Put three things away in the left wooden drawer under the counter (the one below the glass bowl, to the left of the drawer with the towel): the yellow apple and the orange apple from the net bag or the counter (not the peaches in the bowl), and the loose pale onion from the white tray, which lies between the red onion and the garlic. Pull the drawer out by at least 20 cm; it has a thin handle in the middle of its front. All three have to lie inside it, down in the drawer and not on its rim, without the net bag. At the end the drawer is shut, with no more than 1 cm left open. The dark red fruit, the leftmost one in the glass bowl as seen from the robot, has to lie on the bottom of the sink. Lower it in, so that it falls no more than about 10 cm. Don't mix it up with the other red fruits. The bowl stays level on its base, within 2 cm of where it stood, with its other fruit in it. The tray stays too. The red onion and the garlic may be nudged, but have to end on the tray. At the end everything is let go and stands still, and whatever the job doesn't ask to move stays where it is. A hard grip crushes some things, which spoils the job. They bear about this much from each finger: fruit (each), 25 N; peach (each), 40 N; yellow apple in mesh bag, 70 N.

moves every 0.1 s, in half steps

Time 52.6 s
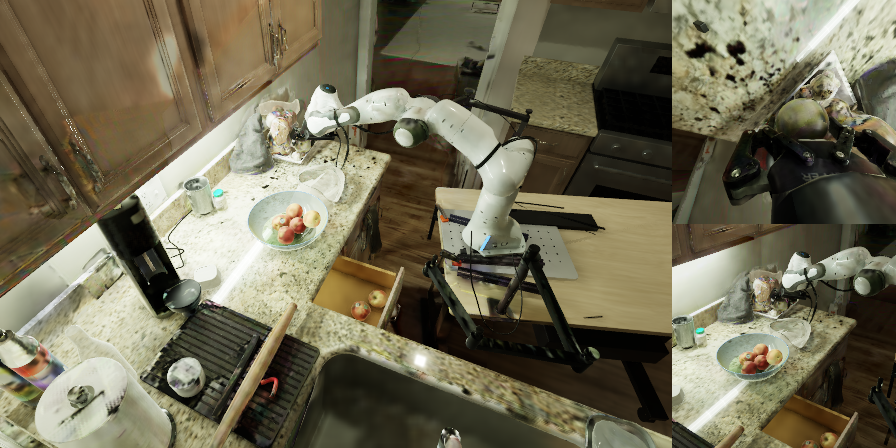C545 R458744626464591522412474460088e570660537

hold
hold
hold
hold
hold
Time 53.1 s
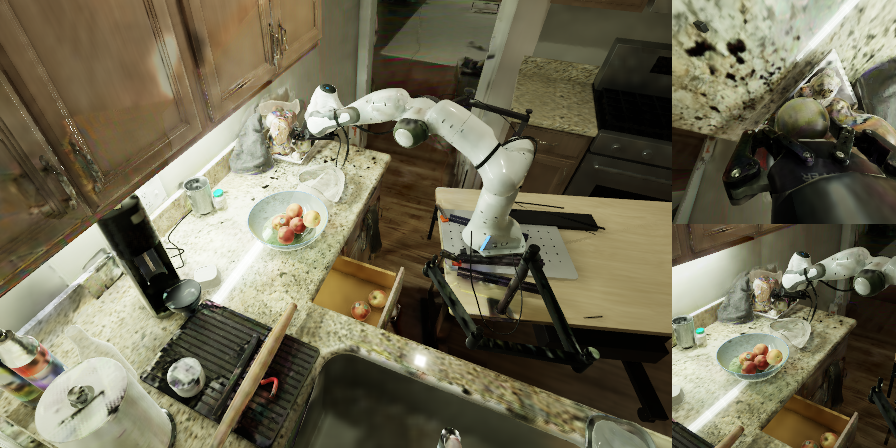C545 R458744626464591522412474460088e570661537

hold
hold
R500500498500500500460
R500500498500500500460
R507476493500500500460
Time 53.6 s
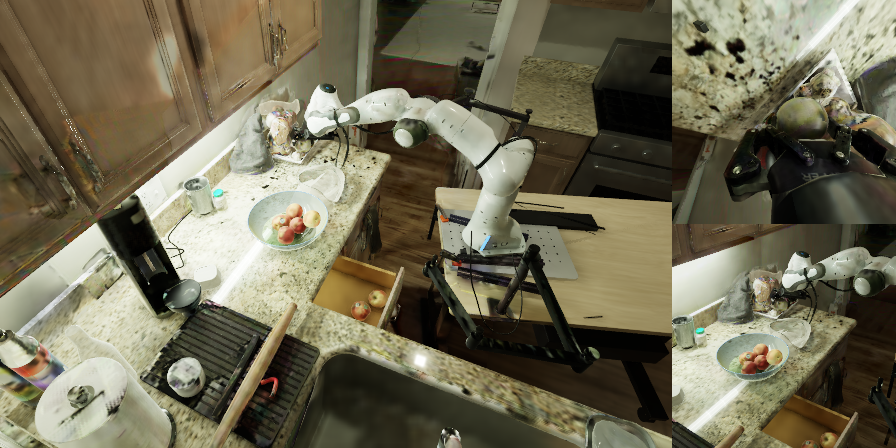C545 R458744626464591522412474460082e570660537

R516456491500500500460
R527414484500500500460
R536374478500500500460
R551334466
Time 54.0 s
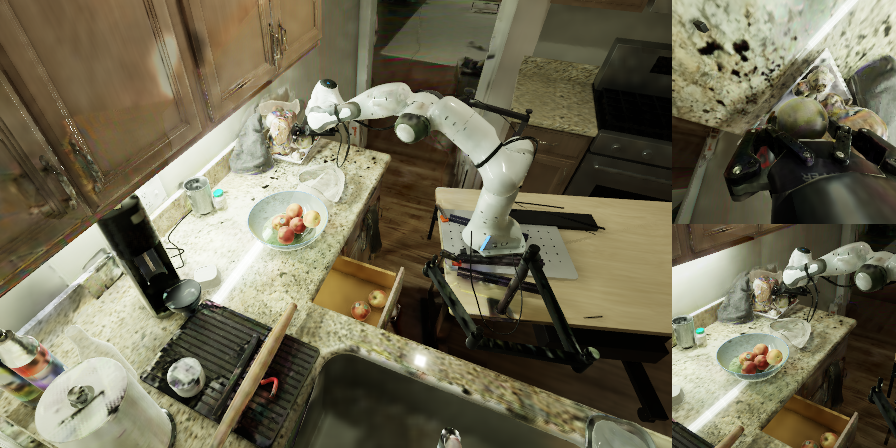C545 R459736626464590523412475461082e572653536

R565312453
R580326415498492498490
R592348378499488494490
R596404334499480492490
